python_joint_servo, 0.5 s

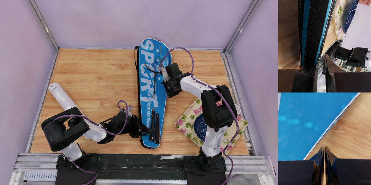R joints 22 109 71 -30 -1 -5, 370 -160 37, 35 15 -92, 44 -90 2, 0. L joints -56 93 19 44 11 -82, 150 -33 59, 33 -82 -48, 16 -45 88, 9. Camera -162 14 982, 50 0 -86, 1 -100 1
right.servo_j([0.379, 1.903, 1.240, -0.518, -0.024, -0.080])
right.gripper.move(0.000)
left.servo_j([-0.977, 1.622, 0.338, 0.776, 0.195, -1.430])
left.gripper.move(0.009)

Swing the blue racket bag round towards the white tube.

right.servo_j([0.450, 2.049, 1.419, -0.586, -0.038, -0.085])
left.servo_j([-1.158, 1.625, 0.297, 0.750, -0.172, -1.684])
left.gripper.move(0.000)
